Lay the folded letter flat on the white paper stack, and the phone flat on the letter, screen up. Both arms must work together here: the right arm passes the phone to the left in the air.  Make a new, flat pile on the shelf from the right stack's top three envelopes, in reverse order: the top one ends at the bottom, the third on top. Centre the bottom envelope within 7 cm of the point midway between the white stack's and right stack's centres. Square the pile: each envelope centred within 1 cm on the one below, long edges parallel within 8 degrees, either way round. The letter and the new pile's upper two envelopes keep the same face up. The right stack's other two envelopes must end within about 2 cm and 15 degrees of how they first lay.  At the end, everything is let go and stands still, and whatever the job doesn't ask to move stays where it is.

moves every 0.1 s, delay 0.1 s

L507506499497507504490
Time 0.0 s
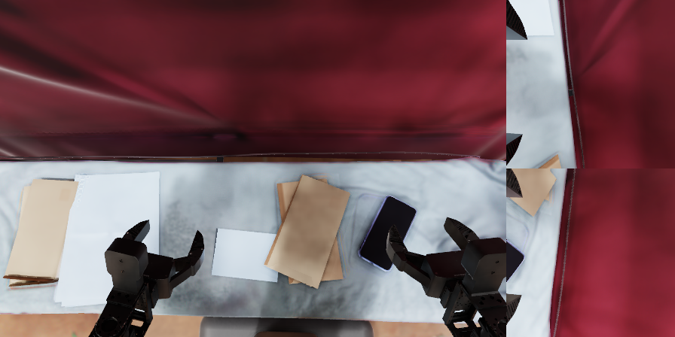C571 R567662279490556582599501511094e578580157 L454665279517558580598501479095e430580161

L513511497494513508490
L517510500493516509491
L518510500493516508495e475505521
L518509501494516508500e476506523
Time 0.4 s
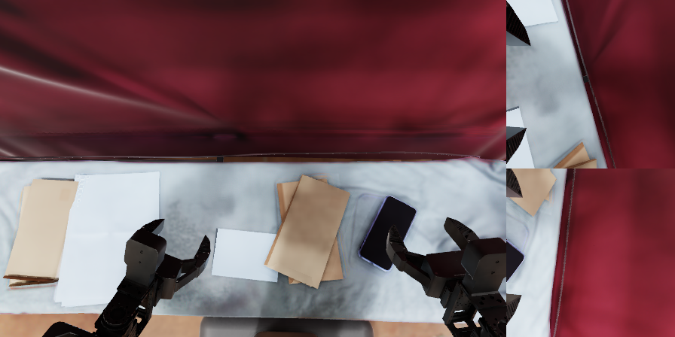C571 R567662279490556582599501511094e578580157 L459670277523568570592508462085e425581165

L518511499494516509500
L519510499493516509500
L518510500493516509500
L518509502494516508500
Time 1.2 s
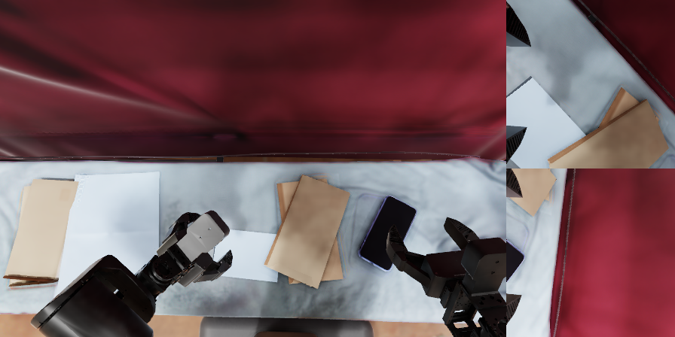C571 R567662279490556582599501511094e578580157 L473681274529588538559515421084e414589190

L516512500493516509500
L517512500494516509500
L515512500494516509500
L515512500493517509500
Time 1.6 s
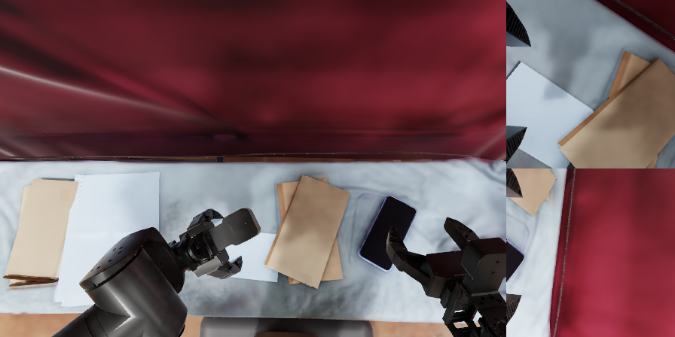C571 R567662279490556582599501511094e578580157 L479686273525594524541512409084e415593204

L515512501493516510500
L516512501494516510500
L517512500494516509500
L513512501494515508500
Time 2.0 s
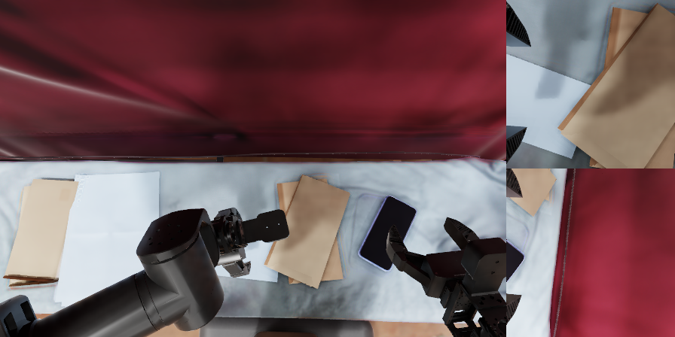C571 R567662279490556582599501511094e578580157 L485691271515598508517505402084e420595221

L511509502495513507500
L508508502497510506500
L505504502499505504500
L503504501498505503500
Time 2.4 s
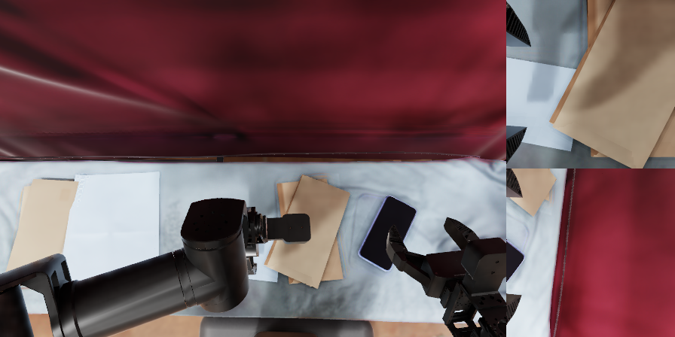C571 R567662279490556582599501511094e578580157 L489695271507600499501499400084e427596232

L504504501498505503500
L505504502498505504500
L505504501498506503500
L504504502498506503500
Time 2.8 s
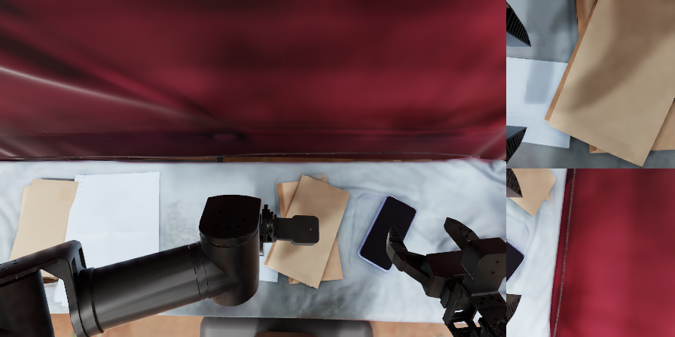C571 R567662279490556582599501511094e578580157 L491697270503600495494495400084e430596236

L503504501498505503500
L503502502500503502500
L500501502
hold
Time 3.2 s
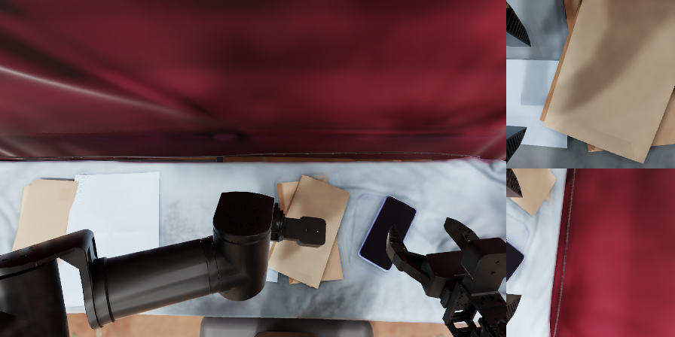C571 R567662279490556582599501511094e578580157 L493698270499600493489493401084e433596239

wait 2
L500495501
L500492501
L496495501
L491501500
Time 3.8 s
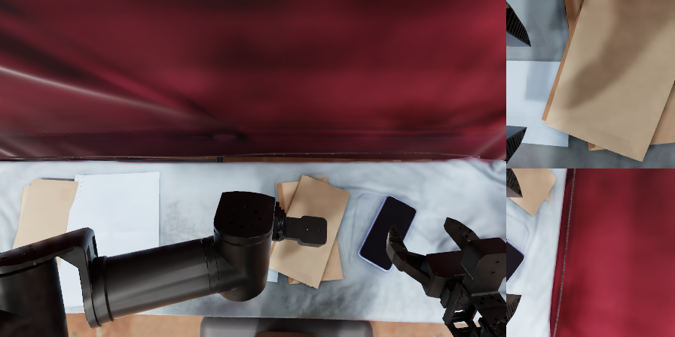C571 R567662279490556582599501511094e578580157 L492696270499600493489493401084e433595240

L490503500
L493502499499499500500
L494502499
L493503499
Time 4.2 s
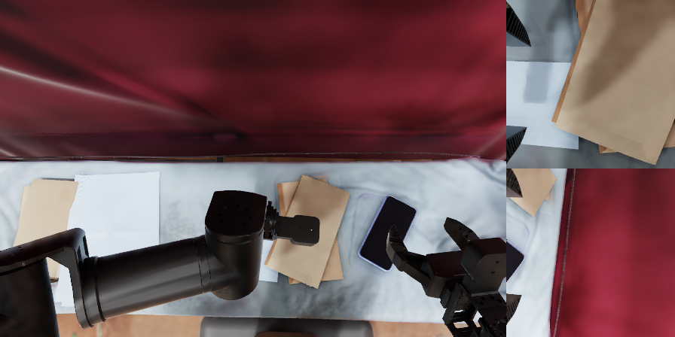C571 R567662279490556582599501511094e578580157 L489697271499600493489493401084e431595239

L492503498
L493503498500499500500
L496501499
L499500498
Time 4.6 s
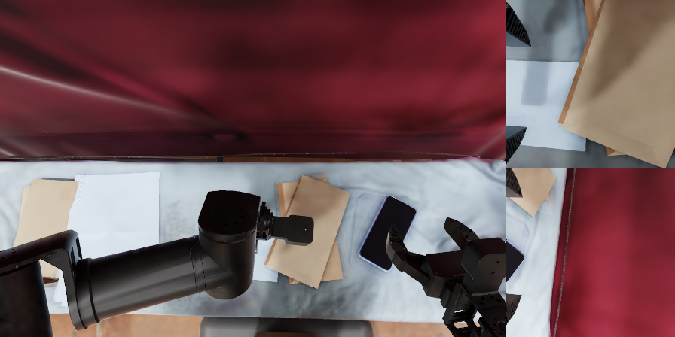C571 R567662279490556582599501511094e578580157 L487698271499600493489493401084e429595239

hold
hold
hold
hold
hold
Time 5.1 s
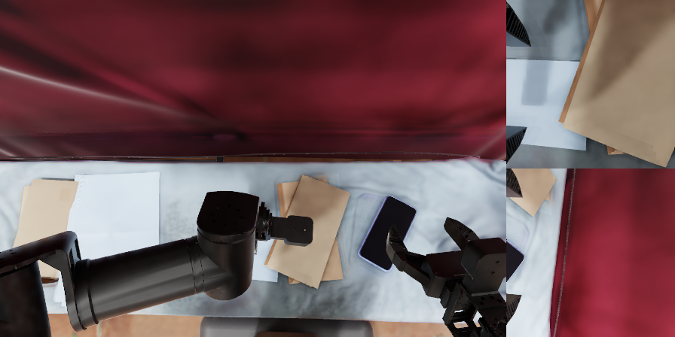C571 R567662279490556582599501511094e578580157 L487698271499600493490493401084e429595238

hold
L500496500
L500492500
L505496500
L509501501
L511503500
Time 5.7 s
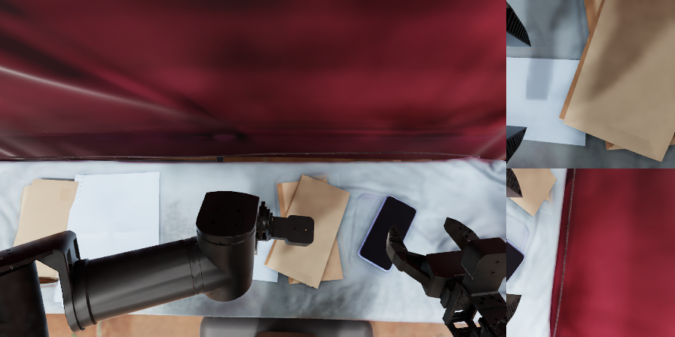C571 R567662279490556582599501511094e578580157 L488696270499600493490493401084e429595239

L508502501
L506502501
L506502501
L506502501
